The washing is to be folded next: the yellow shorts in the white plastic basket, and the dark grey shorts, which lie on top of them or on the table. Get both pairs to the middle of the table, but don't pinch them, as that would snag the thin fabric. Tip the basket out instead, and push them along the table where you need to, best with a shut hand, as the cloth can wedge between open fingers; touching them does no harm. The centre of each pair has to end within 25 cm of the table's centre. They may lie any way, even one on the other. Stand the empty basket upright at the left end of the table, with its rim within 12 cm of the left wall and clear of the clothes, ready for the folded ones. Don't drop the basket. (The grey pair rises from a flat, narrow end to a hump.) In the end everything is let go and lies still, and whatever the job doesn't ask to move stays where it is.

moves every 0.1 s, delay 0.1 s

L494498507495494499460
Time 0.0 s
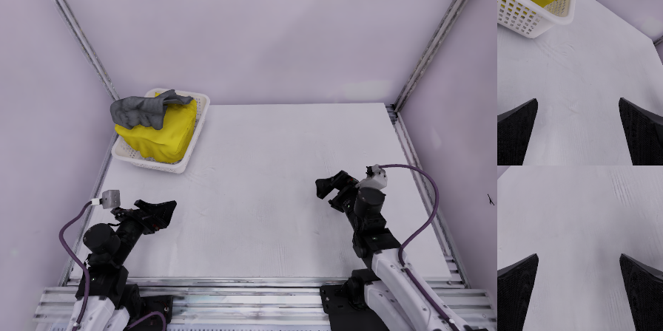C556 R557680350491534594582556487089 L434674333528516594579440487088

L489496515491488498460
L484492522487483497460
L481487526486480497480
L479486527487477497485
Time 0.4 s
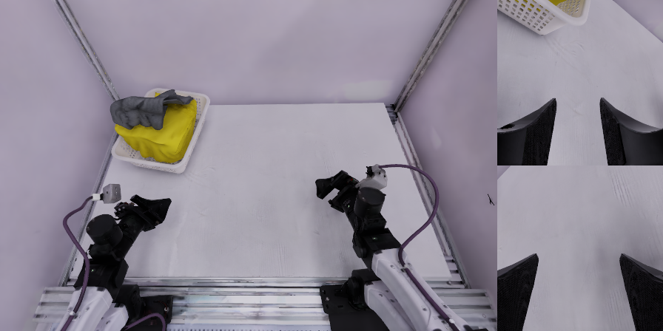C556 R557680350491534594582556487089 L432675337521527594579438500041

L478487526487476497494
L479490525487476497500
L478492525486475497500
L479494524486475497500
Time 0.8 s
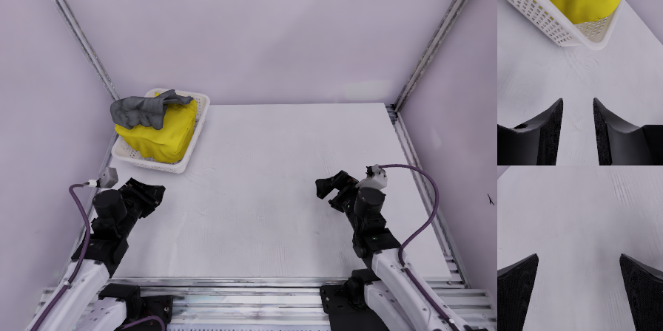C556 R557680350491534594582556487089 L428673345504541591575439525031

L480493524487475498500
L480494523488474498500
L480496523487474499500
L480498521487474499500
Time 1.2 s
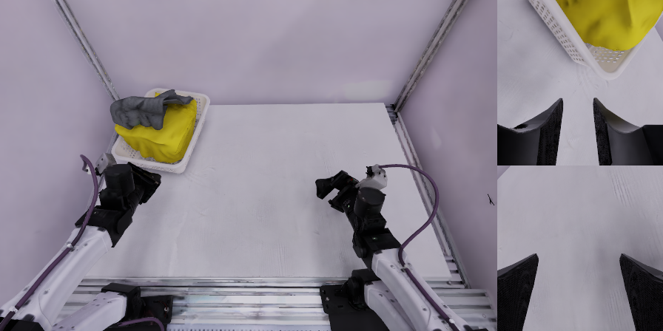C556 R557680350491534594582556487089 L424672353485554583566443549031

L481499520487473499500
L481500519487473499500
L481502518487473500500
L484502509491480501500
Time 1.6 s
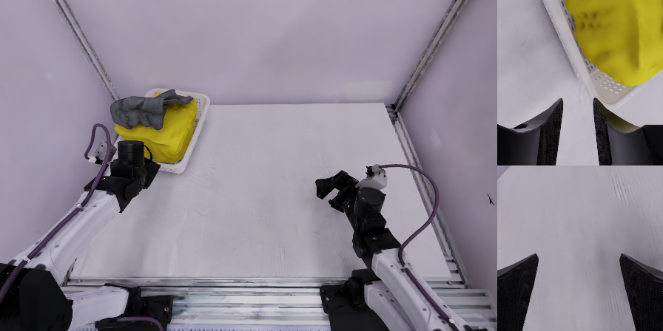C556 R557680350491534594582556487089 L420671362469565570552450569031

L485503506491481501500
L486502502492482502500
L487499508493482502500
L489500504494486502500
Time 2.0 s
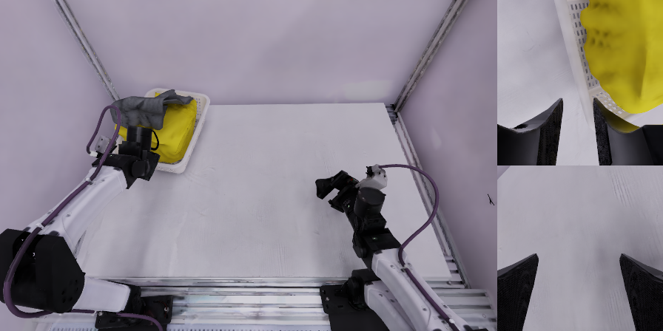C556 R557680350491534594582556487089 L417673367459570558539456581031

L489502500494488502500
L489500499495489502500
L489498502496489502500
L490499503495489503500
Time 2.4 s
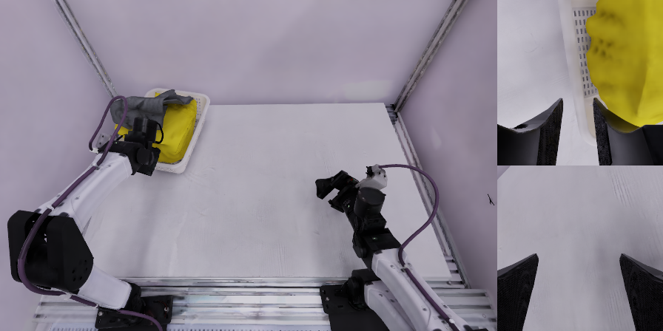C556 R557680350491534594582556487089 L416674369454573550531460586031

L490500502495489503500
L490500501495490503500
L490499497496492503500
L491498495497494503500
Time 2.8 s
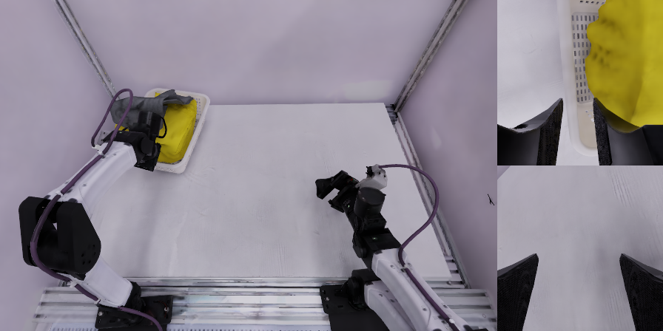C556 R557680350491534594582556487089 L415675372451575544524463590031

L492497494498496503500
L492496496499497503500
L493496497499497503500
L493496497499497503500
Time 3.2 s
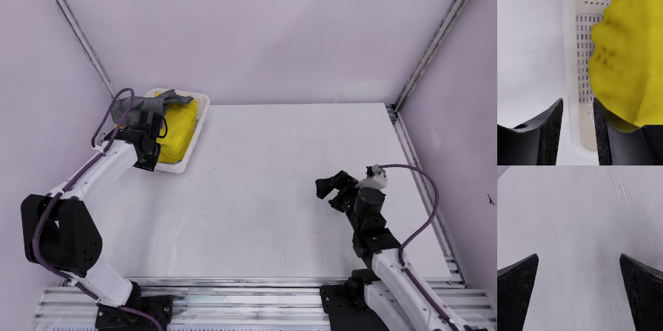C556 R557680350491534594582556487089 L415675371450576542522464591031

L494496497499497503500
L495498498
L497500498
L499501499
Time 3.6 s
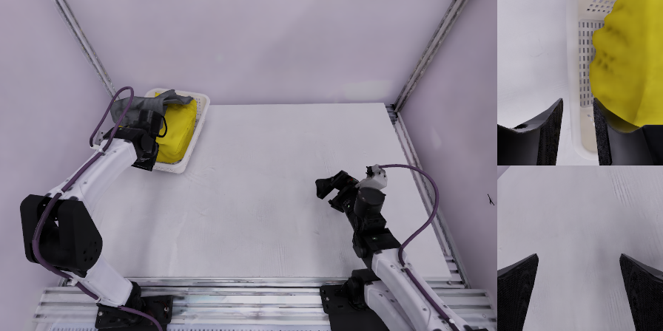C556 R557680350491534594582556487089 L413674371447575540521465591031

hold
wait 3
L498512503
L496524505501499499500
L496524505
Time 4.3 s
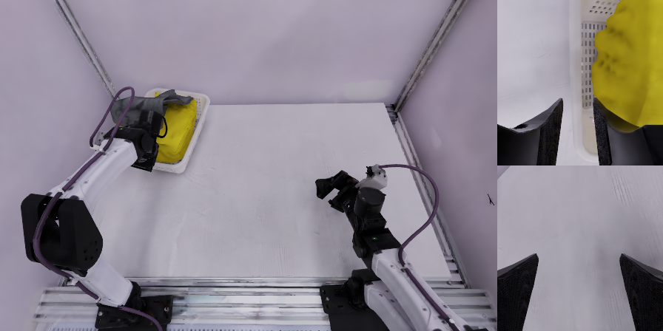C556 R557680350491534594582556487089 L413674371446574540521466592031

L494530506
L494528508
L494526509
L496521506
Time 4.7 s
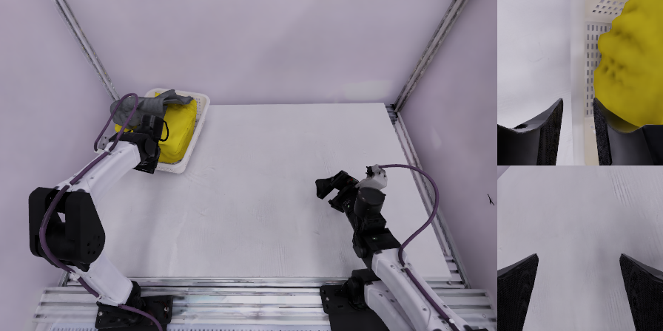C556 R557680350491534594582556487089 L411681373446574539519466592031

L497519505
L498516504
L498517503
L497519502
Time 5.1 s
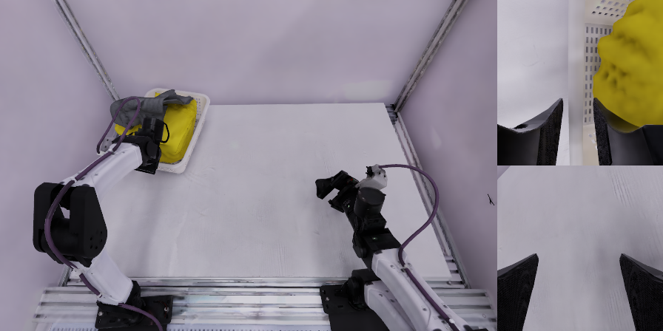C556 R557680350491534594582556487089 L411685375445574540518464592031

L497518502
L498518501
L498517501
L499515499498502499500
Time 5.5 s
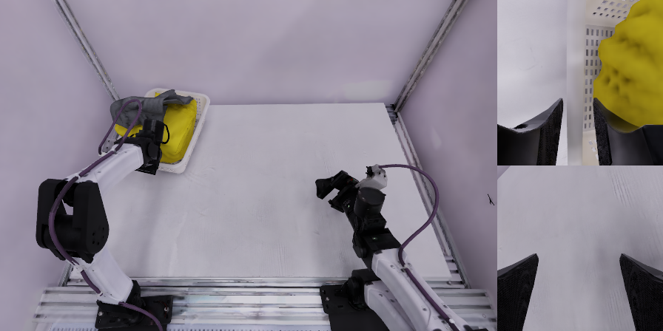C556 R557680350491534594582556487089 L410688376445573540518464592031

L499513498498502499500
L499511497498502499500
L500509497498502499500
L500509496498502499500
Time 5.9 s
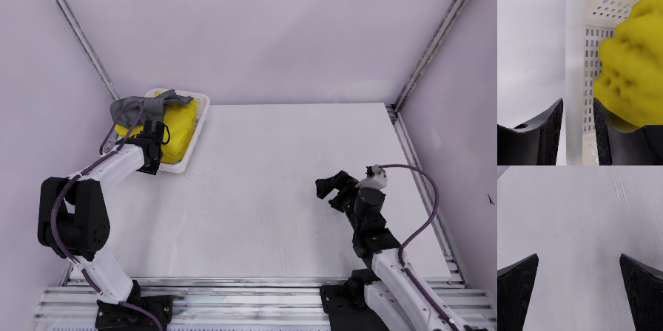C556 R557680350491534594582556487089 L409689377445573540518464591031

L500510496497502499500
L500509496498502499500
L501506498
L501503499
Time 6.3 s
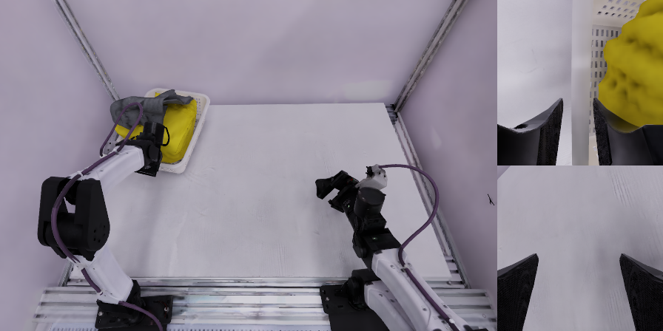C556 R557680350491534594582556487089 L409691376445574539518465592031

L502499501
L501497502
L501498501
L500497501
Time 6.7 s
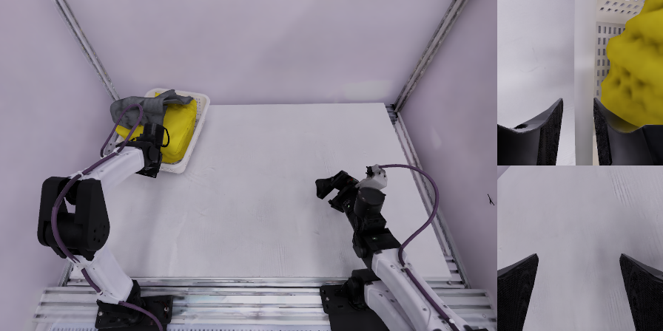C556 R557680350491534594582556487089 L409692376446575539519466592031

L500497501
L500498501
L500497501
L500498501
L500498501
L500498501
L500498501
L500498501
L500498501
L500498501
L500498501
L500498501
L500498501
L500497502500500500470
L500497503500500500470
L500498502499500500481
